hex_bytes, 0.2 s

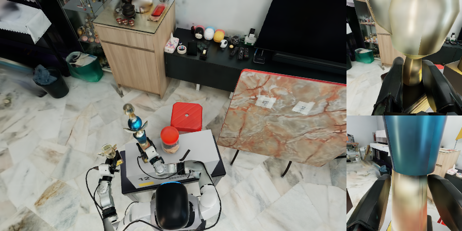R -178 976 451, -56 -4 82, 83 -5 56, 45. L -342 1011 387, 7 0 100, 100 0 -7, 25. Camera 1526, -2 84 54, 100 2 0

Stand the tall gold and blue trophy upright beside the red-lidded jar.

7D385182E70E8727EAFFF800800800800800800FFF
